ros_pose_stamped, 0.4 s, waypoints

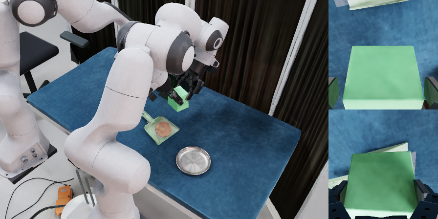R 536 -123 145, -56 13 -82, -29 -95 5, 63. L 493 -112 144, 47 -19 -86, 31 95 -4, 85. Camera -305 -687 1016, 57 45 -69, 62 -79 0
right_pose: {position: {x: 0.5365, y: -0.1234, z: 0.1451}, orientation: {x: -0.942, y: 0.151, z: 0.300, w: 0.019}}
right_gripper: {position: 0.0628}
left_pose: {position: {x: 0.4931, y: -0.1124, z: 0.1439}, orientation: {x: 0.145, y: 0.954, z: -0.062, w: 0.255}}
left_gripper: {position: 0.0849}

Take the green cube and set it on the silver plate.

right_pose: {position: {x: 0.5337, y: -0.1265, z: 0.1469}, orientation: {x: -0.941, y: 0.154, z: 0.299, w: 0.019}}
right_gripper: {position: 0.0629}
left_pose: {position: {x: 0.4683, y: -0.1004, z: 0.1942}, orientation: {x: 0.145, y: 0.954, z: -0.062, w: 0.255}}
left_gripper: {position: 0.0850}
